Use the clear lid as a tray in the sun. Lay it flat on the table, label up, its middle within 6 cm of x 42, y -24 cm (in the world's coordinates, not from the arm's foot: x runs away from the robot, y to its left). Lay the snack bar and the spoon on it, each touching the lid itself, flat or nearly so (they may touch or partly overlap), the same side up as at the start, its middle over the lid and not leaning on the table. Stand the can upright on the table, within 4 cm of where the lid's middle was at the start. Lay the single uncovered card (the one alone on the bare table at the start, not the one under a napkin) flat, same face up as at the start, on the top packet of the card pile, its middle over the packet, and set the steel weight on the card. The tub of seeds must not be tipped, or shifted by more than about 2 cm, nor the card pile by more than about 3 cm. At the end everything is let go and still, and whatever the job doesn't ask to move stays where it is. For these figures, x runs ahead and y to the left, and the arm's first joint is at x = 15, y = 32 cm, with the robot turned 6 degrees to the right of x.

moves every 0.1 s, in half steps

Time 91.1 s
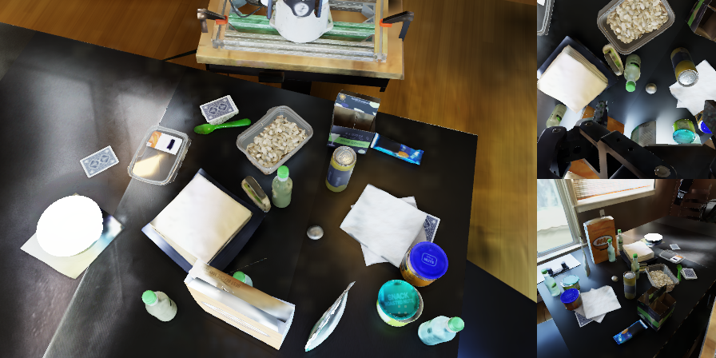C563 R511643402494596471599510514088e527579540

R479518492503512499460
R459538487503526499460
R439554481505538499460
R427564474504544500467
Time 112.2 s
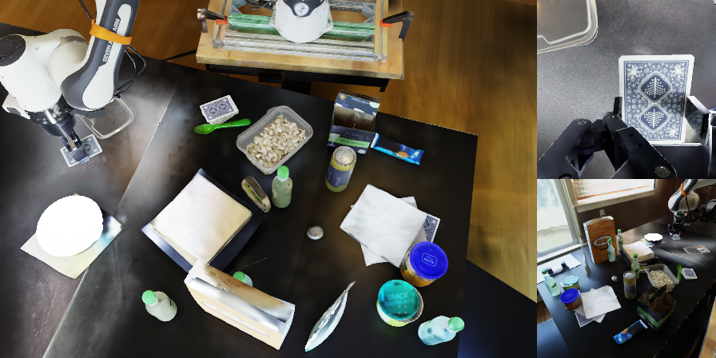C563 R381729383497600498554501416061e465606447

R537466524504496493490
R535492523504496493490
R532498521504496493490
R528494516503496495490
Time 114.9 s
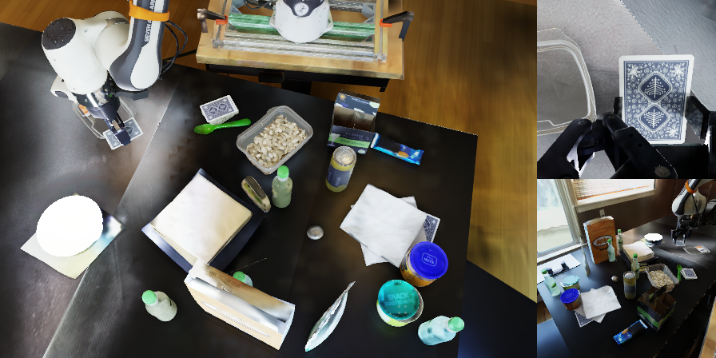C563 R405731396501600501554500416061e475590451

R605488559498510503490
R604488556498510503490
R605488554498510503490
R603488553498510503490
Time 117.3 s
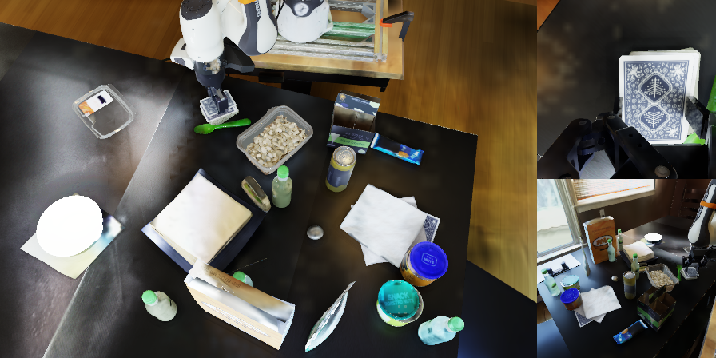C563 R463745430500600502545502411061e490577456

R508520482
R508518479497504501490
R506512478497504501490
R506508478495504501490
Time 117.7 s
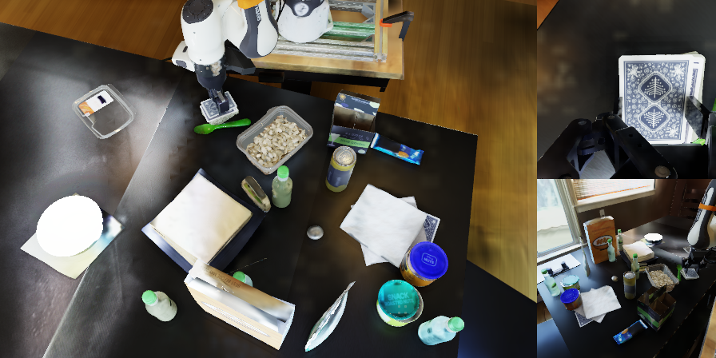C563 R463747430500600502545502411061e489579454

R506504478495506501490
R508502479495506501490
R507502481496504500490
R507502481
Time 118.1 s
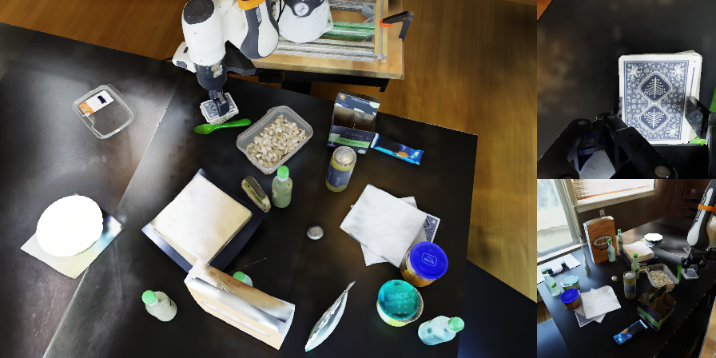C563 R464747430500600502545502411061e489579453

R505502484497504501516
R501500491497504501516
R499500497500502500516
R500500500500500500509
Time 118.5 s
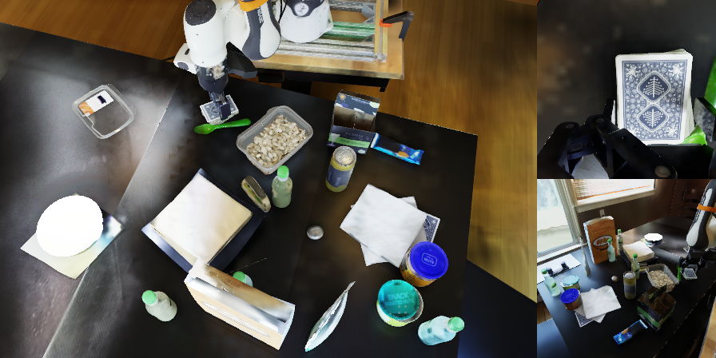C563 R464747428499600500543501410076e489579453

hold
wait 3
R500452500500504500500
R500402500500508500500
R534376485500516500460
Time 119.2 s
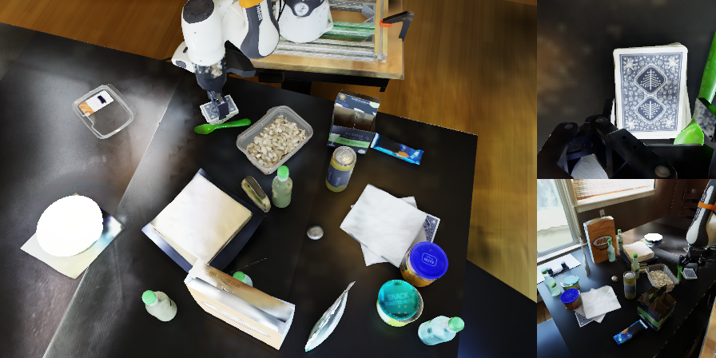C563 R463743426499600500541500409074e492577456

R573362473500524500460
R595396472501522498460
R596434482501516498467
R575468498501512498476
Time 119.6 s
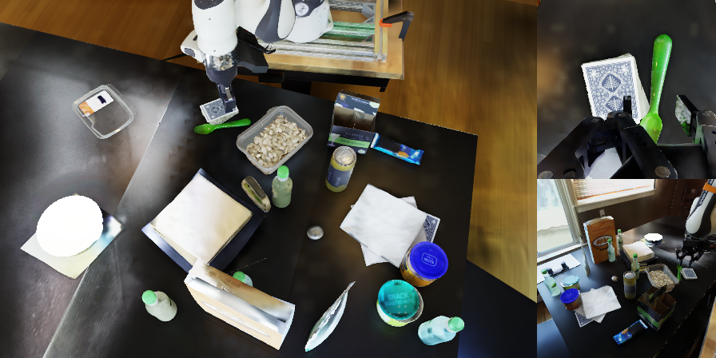C563 R473730419499600499531499405041e506568465

R553486508504510498485
R539494509504508498494
R532494505503506499500
R530494504
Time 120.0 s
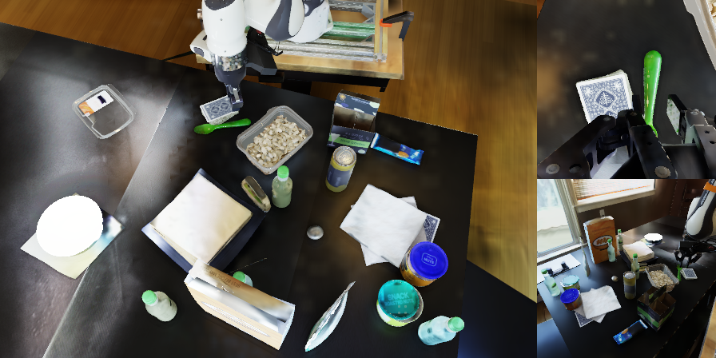C563 R478730419499600499526500403030e508567466

R531494502
R531494502503502499500
R529494503
R523494504
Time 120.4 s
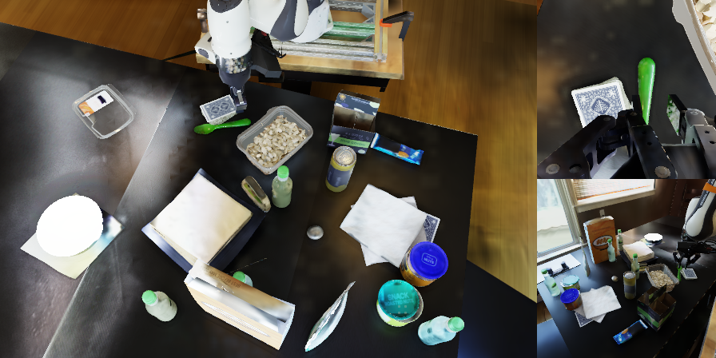C563 R480730417499600500524500403030e508567465

R518494508
R516494509
R515494511
R515494511
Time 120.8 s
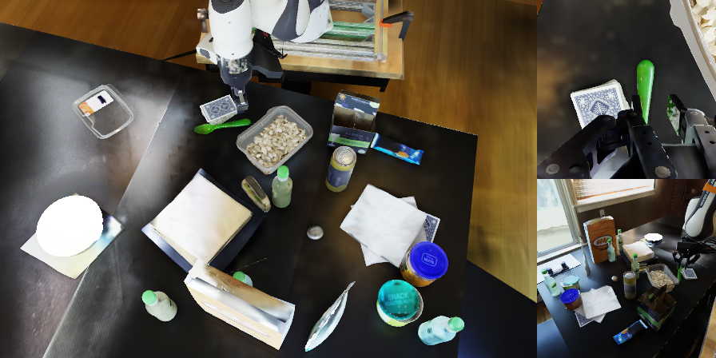C563 R481730417499600500524500403030e509567465

R513494510
R508492507
R501492505
R498494503
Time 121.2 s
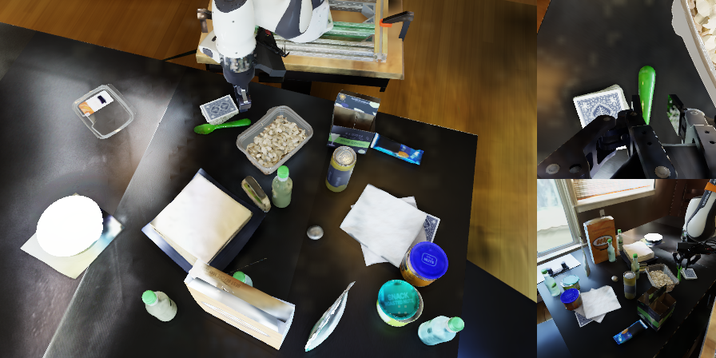C563 R482729418499600501525501403030e510567466

R499496502
hold
hold
hold
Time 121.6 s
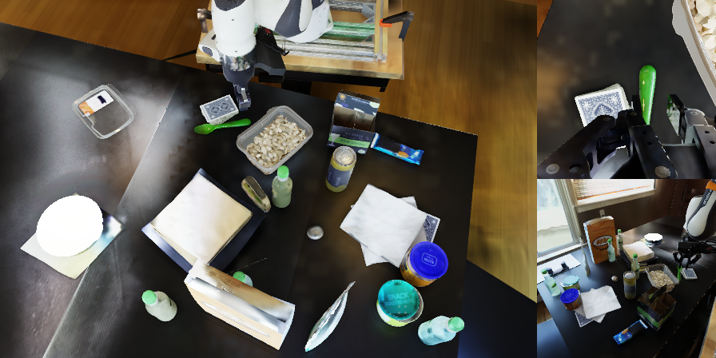C563 R482729419499600501525501403030e510567467

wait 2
R496526495
R492548493
R488570488500498500500
R482586483
R482598480
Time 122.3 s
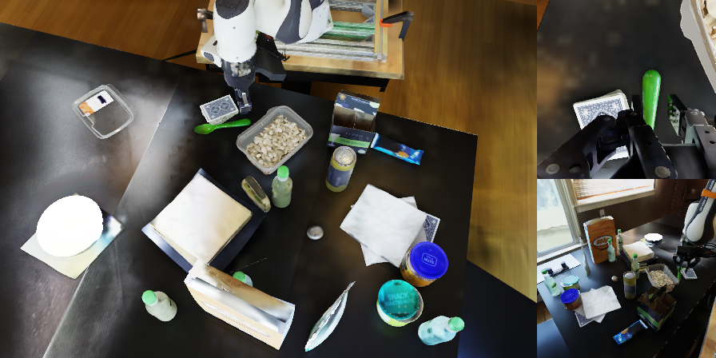C563 R482735419499600501525502403030e506570460

R482602480498496499500
R483592481
R487578483
R487554483
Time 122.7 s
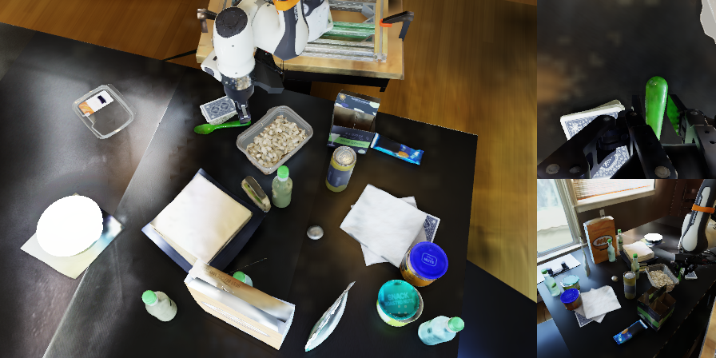C563 R481745419500600502525502403030e500577449

R488536484
R490522485
R489514487
R491512488
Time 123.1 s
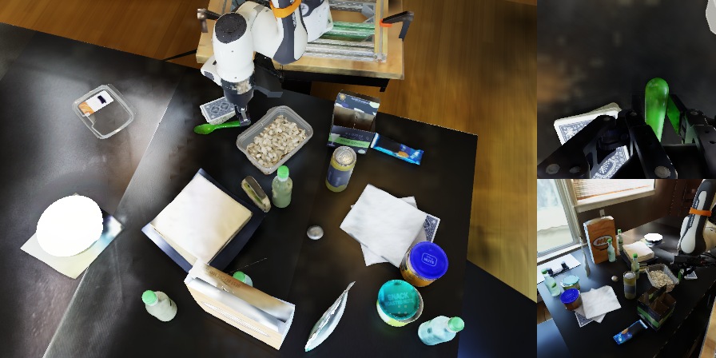C563 R481747418500600502525502403030e498579446

R493512489
R493512492497498501470
R496510495497498501470
R498508496500498500473
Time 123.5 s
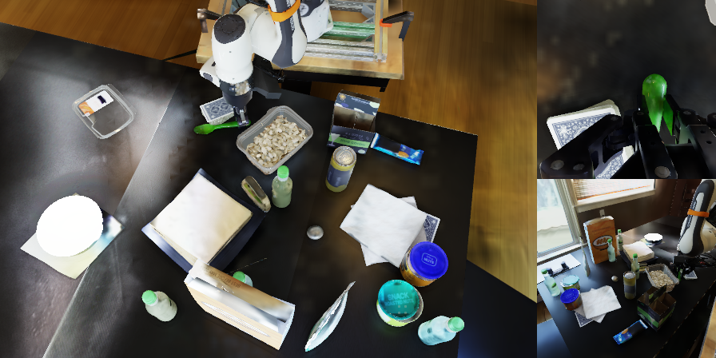C563 R480748417499600501526501403020e497581445

R498504499500498500480
R500504500500498500480
R500504500500500500480
R500490500
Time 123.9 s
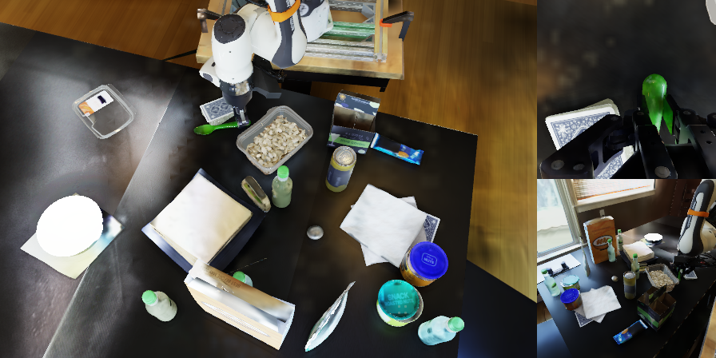C563 R480748417499600500527501404020e497581445

R500474500
R500434500
R502394501
R504356505501500498483
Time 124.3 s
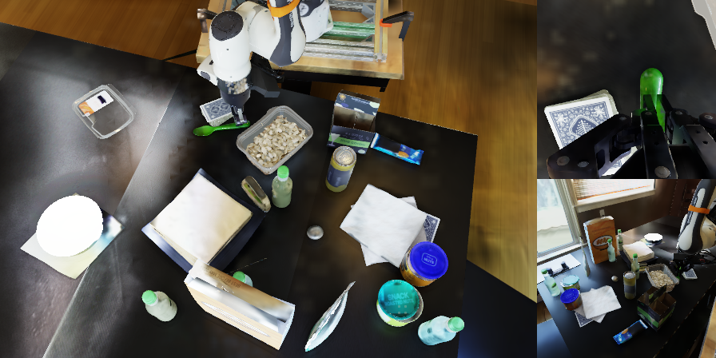C563 R479743415499600500526500403004e499577450

R509330512500500500491
R517360519
R500500500
R500500500500500500500
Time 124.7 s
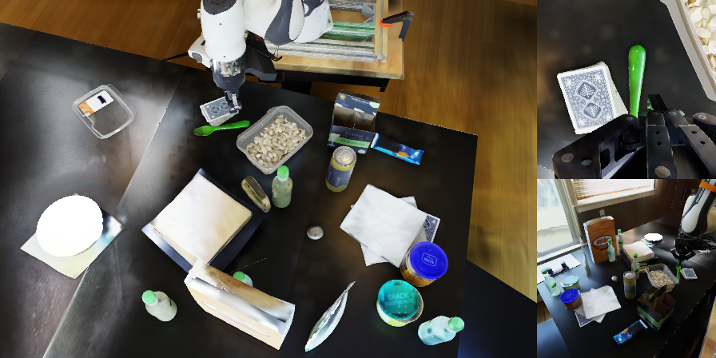C563 R477728413499600498527498404000e508568465

R501524503
R500518500
R501506498
hold
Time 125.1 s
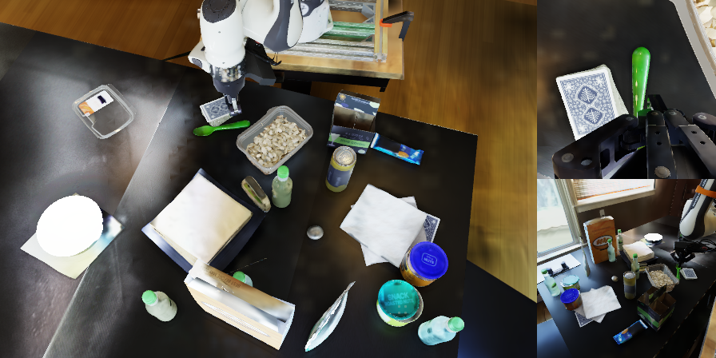C563 R476732413499600500527500404000e506570460

R503492499
R504492500
R504492500
R504492500
R503492502
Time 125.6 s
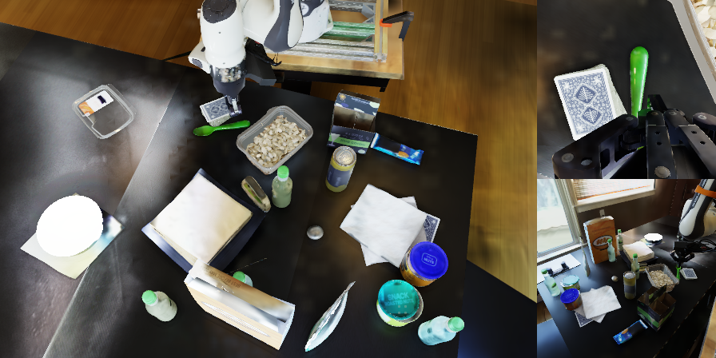C563 R477732412499600499528500404000e506570460

R502494504
R501496505
R502498508
R502498508
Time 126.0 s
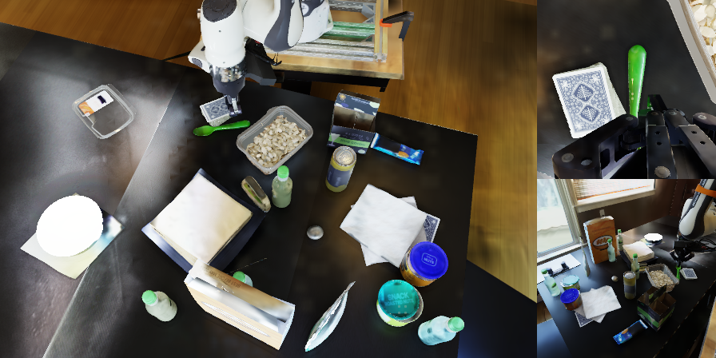C563 R476731412499600499528499404000e506569461

R502500508
R503500506
R502500504
hold
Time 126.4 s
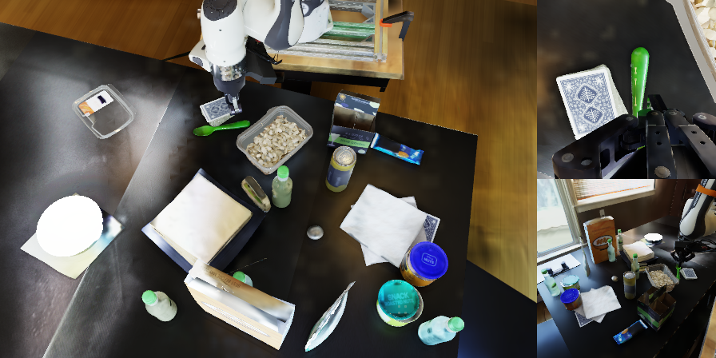C563 R477731413499600499527499404000e507569461

hold
hold
hold
R504522505500502500531
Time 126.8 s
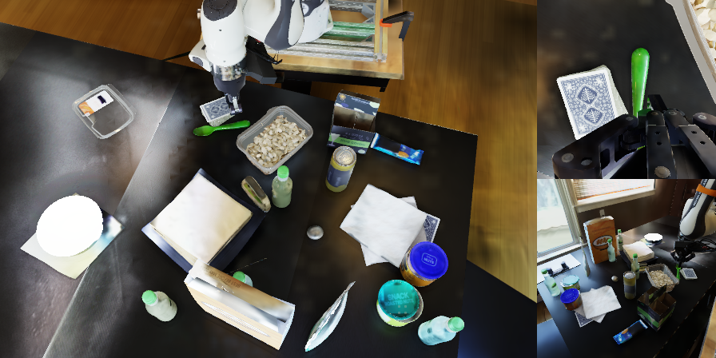C563 R477731413499600499527500404002e507569461

R508542510503502499531
R512564512503502499528
R512580507502502501519
R509590501500500500510
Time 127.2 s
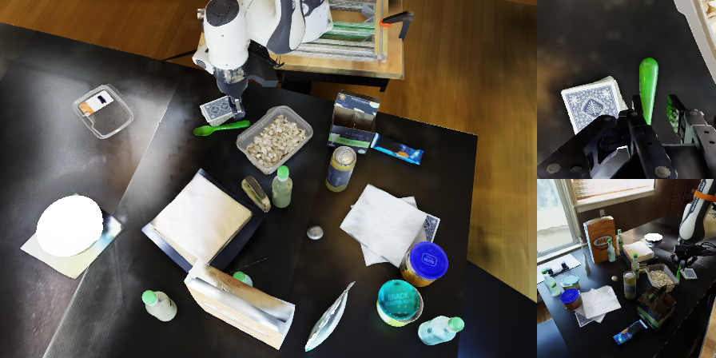C563 R479736416500600501525501403030e504572457

R502596497
R496580491
R490564485
R490548482
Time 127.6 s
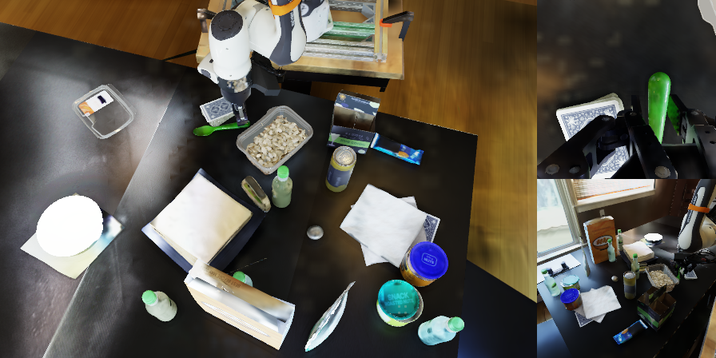C563 R480745417500600503525503403031e500578448

R492536482
R494528483
R496524484
R496522484
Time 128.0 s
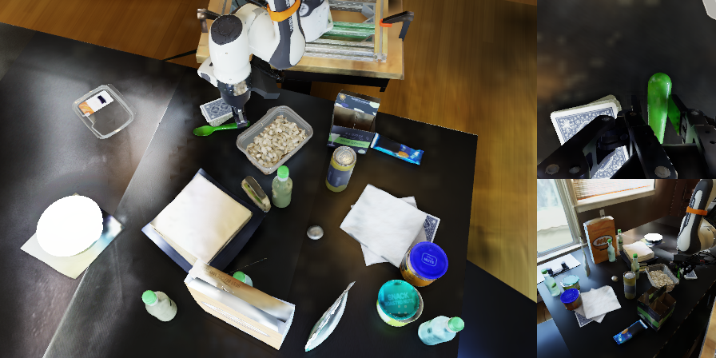C563 R479747417500600503525503403031e498579446

R495520485
R495520485
R495518485
R495518485495498501469
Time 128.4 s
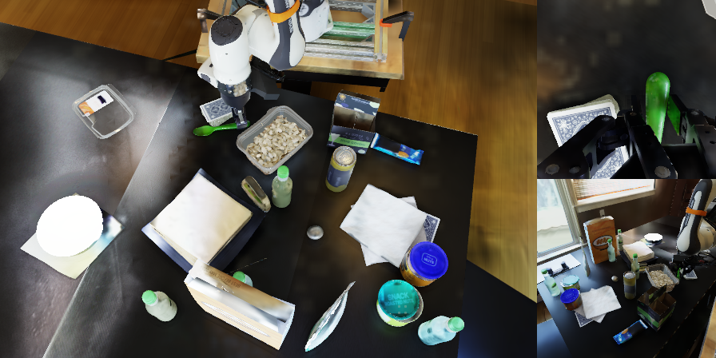C563 R479748417500600502525502403031e498580446

R495516488497498501469
R497512494498500499473
R498508496500500500480
R499510497500500500480
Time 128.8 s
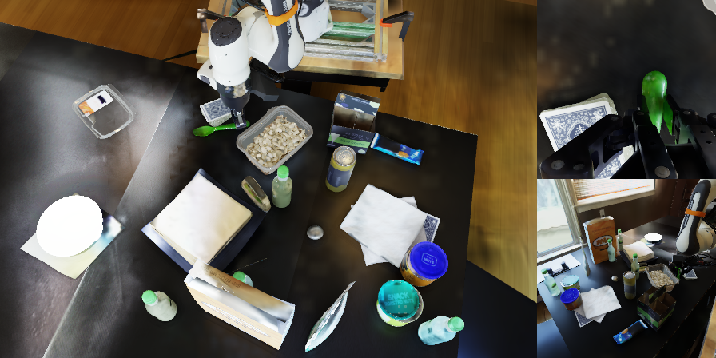C563 R479749415500600501526501403020e497581445

R499510497500500500480
R501508498
R501508498
R501500498
R501492498
R501476498
R501460498
R500430500
R502402504
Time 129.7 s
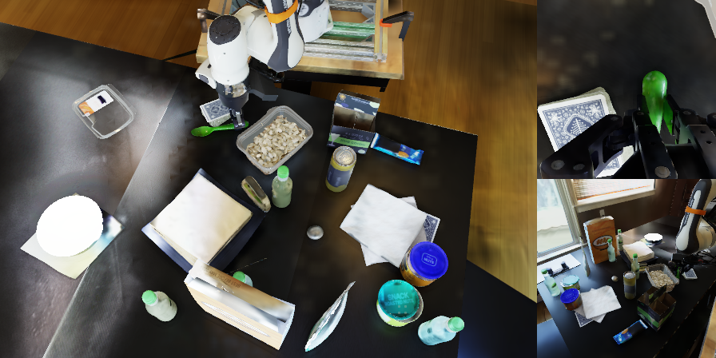C563 R478746414499600500525500403020e498579448

R507368508
R511342513
R519370518
R526408522
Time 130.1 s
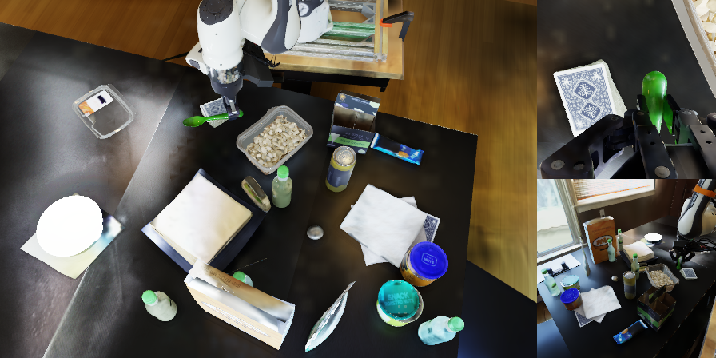C563 R475731412499600500527500404020e506570460

R529448526
R526476527
R522488522
R518490520
